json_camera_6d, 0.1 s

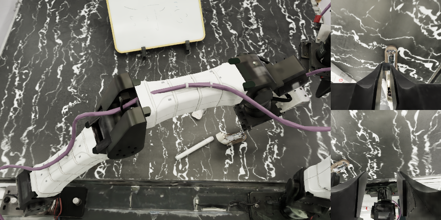R 366 -55 685, -1 41 91, 98 18 -8, 49. L 213 35 702, 37 33 87, 30 85 -44, 11. Camera 707, 1 -47 -88
{"right": {"position": [0.366, -0.055, 0.685], "rotation": [0.198, -0.894, 0.403, 0.980, 0.183, -0.076], "gripper": 0.049}, "left": {"position": [0.213, 0.035, 0.702], "rotation": [0.881, -0.422, -0.213, 0.298, 0.846, -0.443], "gripper": 0.011}}

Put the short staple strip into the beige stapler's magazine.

{"right": {"position": [0.366, -0.055, 0.685], "rotation": [0.198, -0.894, 0.403, 0.980, 0.183, -0.076], "gripper": 0.050}, "left": {"position": [0.209, 0.042, 0.706], "rotation": [0.896, -0.403, -0.186, 0.290, 0.849, -0.441], "gripper": 0.009}}
